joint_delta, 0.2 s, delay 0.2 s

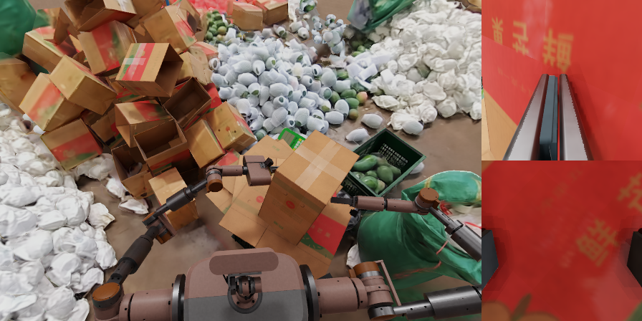R joints 83 21 -88 -110 12 -52 -34, 333 -366 979, 27 94 -21, -41 30 86, 70. L joints -141 -98 148 -91 -61 41 4, 483 -194 980, 9 -98 -19, -98 -12 18, 0. Camera -119 12 1940, 56 -3 -83, -6 -100 -1

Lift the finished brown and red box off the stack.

R435495560511526508532499 L480500485513460512458500
